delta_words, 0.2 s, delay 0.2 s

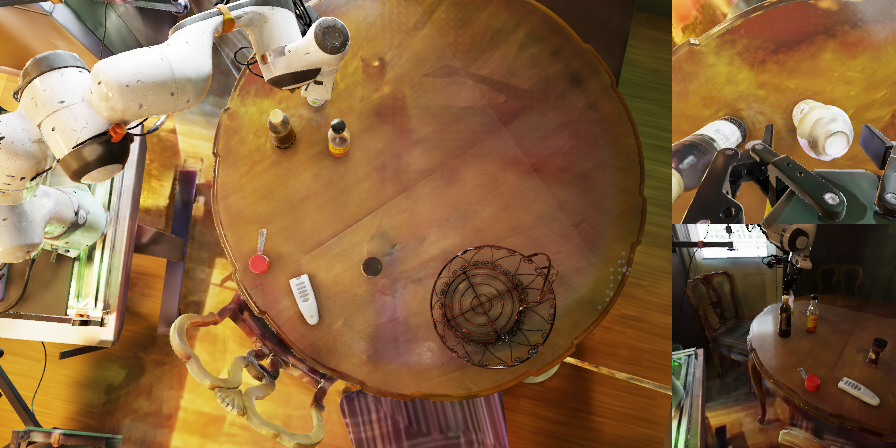R -66 1272 518, -18 97 19, 77 2 64, 84. Camera 1444, 0 99 12, 100 0 0

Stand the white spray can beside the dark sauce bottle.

R right 5 down 20 away 7 tipaway 1 tipright 1 open 1
